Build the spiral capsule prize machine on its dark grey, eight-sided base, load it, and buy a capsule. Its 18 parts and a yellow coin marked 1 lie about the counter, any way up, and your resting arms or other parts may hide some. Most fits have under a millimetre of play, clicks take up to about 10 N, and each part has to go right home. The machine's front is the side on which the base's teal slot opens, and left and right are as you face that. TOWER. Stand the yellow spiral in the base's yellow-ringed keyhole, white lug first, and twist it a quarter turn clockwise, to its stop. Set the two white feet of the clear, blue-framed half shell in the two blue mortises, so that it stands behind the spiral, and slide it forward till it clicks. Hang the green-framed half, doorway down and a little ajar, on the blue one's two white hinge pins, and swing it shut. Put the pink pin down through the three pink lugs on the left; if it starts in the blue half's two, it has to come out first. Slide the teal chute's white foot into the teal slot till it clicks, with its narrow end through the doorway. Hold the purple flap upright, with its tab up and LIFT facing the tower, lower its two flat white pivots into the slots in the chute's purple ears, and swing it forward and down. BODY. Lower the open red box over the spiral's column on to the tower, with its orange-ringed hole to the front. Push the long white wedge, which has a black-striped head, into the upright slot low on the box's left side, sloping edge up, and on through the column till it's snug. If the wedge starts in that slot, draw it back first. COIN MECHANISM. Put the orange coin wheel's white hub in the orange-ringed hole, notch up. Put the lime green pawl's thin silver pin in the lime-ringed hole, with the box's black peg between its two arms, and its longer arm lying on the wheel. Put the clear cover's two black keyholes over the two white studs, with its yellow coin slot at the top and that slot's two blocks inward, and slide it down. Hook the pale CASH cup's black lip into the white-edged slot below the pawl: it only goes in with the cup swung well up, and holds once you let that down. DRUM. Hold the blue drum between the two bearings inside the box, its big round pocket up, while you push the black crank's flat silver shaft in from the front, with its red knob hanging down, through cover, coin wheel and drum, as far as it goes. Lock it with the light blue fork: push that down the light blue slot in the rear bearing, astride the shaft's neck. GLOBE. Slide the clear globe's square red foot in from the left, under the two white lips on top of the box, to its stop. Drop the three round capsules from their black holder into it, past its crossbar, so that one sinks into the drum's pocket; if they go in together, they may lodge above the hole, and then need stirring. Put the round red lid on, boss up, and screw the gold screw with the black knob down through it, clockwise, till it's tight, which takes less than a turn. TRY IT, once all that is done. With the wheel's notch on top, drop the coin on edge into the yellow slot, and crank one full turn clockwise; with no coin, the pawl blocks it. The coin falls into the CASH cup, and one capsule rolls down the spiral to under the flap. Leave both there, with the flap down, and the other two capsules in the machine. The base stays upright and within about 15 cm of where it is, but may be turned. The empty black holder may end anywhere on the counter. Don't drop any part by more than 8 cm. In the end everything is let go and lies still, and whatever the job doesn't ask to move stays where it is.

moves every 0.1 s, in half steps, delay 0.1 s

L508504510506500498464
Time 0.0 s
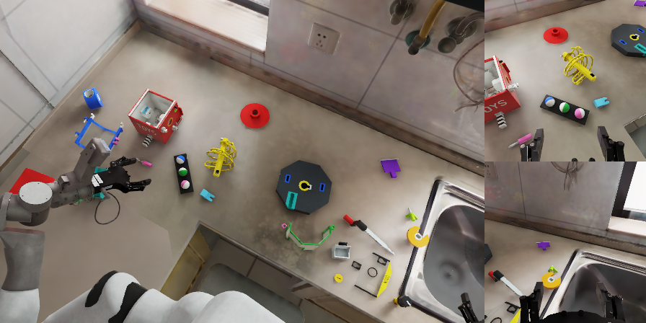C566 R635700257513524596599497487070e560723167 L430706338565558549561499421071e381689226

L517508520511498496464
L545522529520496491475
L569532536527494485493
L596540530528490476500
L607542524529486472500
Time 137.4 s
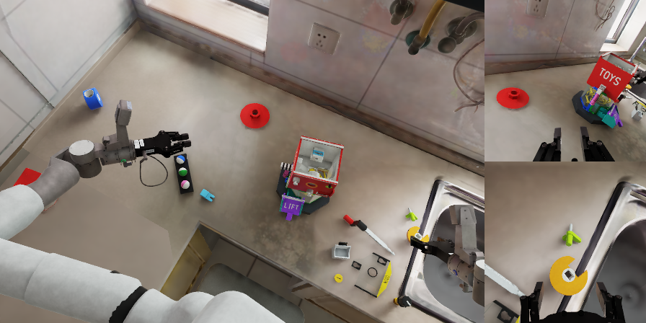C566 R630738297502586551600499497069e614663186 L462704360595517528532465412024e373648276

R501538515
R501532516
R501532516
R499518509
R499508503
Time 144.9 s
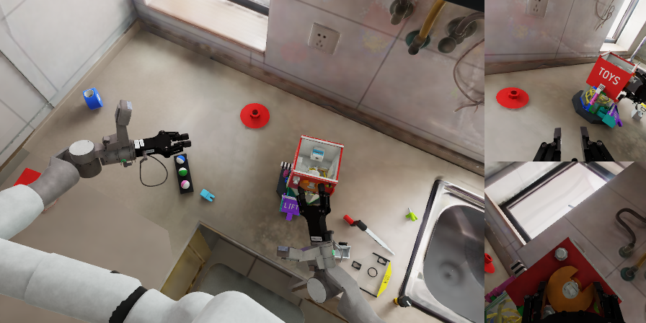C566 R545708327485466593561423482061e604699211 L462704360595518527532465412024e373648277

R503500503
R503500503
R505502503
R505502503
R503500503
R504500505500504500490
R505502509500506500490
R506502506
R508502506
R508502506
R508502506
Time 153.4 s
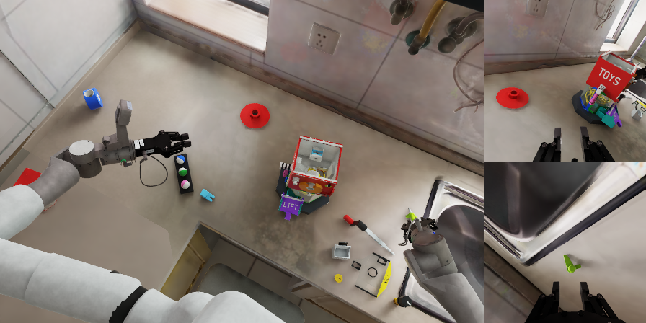C566 R629740310536579549413547487026e615669202 L462704360595518527532465412024e373648277

R497506499
R497506499
R497504499
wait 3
R506518506500498500500
R511534513503496501500
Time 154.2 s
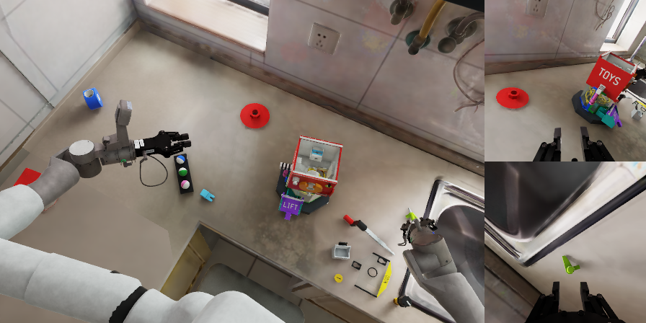C566 R628741310535579549413547486026e615669202 L462704360595518527532465412024e373648277

R515540514
R514536512
R511530515
R511526515
R507516508
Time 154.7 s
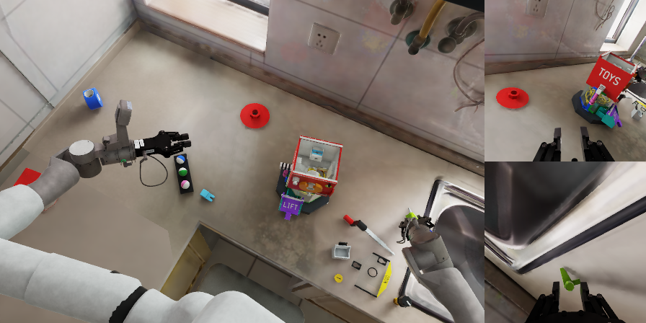C566 R631749314534579550413547485026e615671206 L462704360595518527532465412024e373648277

R503506501
R500500500500498500474
R501498502500498500474
R503498501500500500486
R503498501500502500490
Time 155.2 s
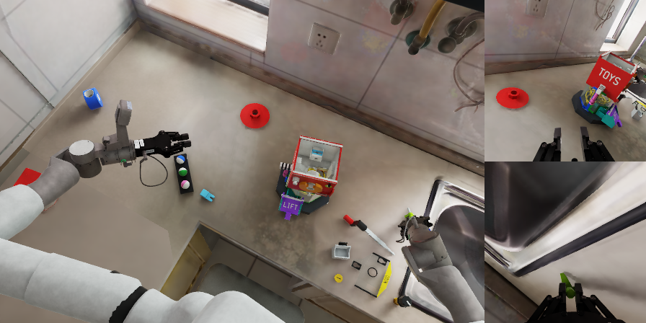C566 R632751315534580550413547484011e615671207 L462704360595518527532465412024e373648277

R503498501500500500490
R500498500500500500490
hold
hold
hold
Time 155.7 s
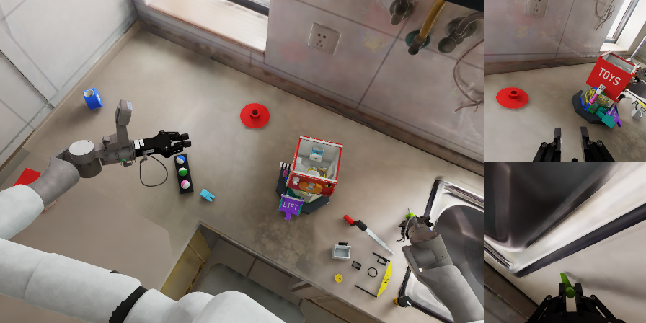C566 R632751315534580550413547485011e615671207 L462704360595518527532465412024e373648277

hold
R500492500
R500486500
R500470500
R498460501
R492442502499498504490
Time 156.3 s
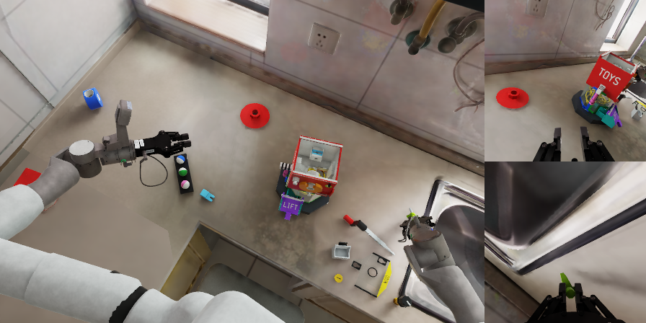C566 R632748314534580550413547485011e615670206 L462704360595518527532465412024e373648277

R486432502499498511490
R457420504499494530490
R426418499497492549490
R413420497497492554490
R410430494497492554490
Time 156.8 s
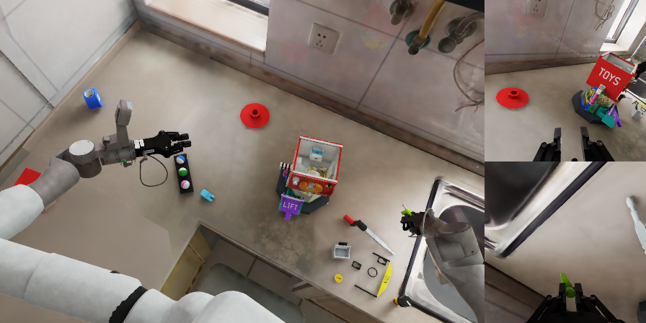C566 R619732313508588547404520478011e616663204 L462704360595518527532465412024e373648277

R402444490495494556490
R403452487495496556490
R403458486495496556491e500488500
R402464484494496559491e500492500
R408470482493498557491
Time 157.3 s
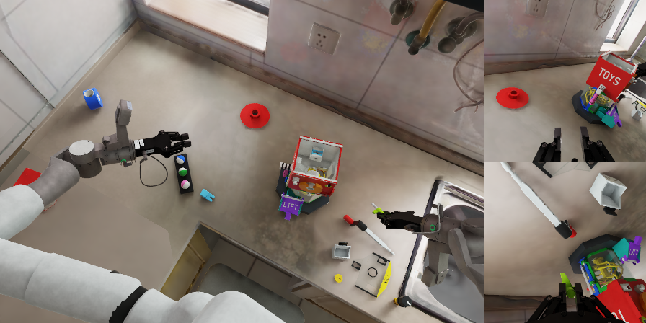C566 R589718309454579541411463473011e616661203 L462704360595518527532465412024e373648277

R408474482493500557491
R407478480494500559491
R412482481494502559491
R416486481491504558491
R420486482491504558491
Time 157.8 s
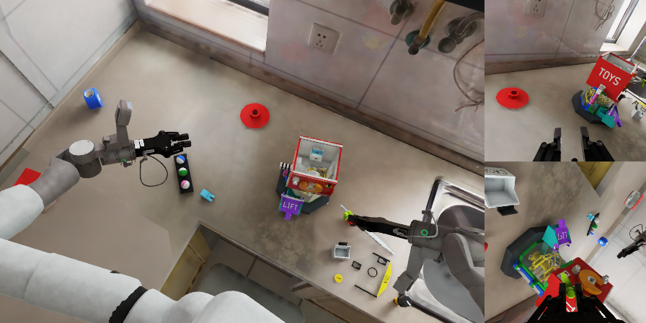C566 R567711305423551539438425476011e616664202 L462704360595518527532465412024e373648277

R427488484494506559491
R432490484492506559491
R440494484490508558491
R444494489491510558491
R451486491490512558491
